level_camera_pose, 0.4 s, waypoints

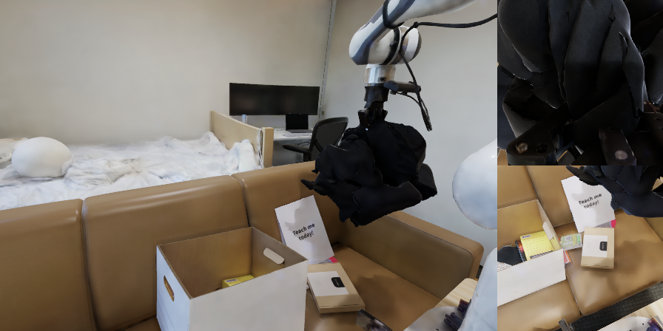R 427 118 844, 0 100 0, -85 0 -52, 22. Camera 747, 1 27 96, 100 -3 0
R607530461500600500415500448022

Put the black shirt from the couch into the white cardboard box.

R607530461500600500415500448000
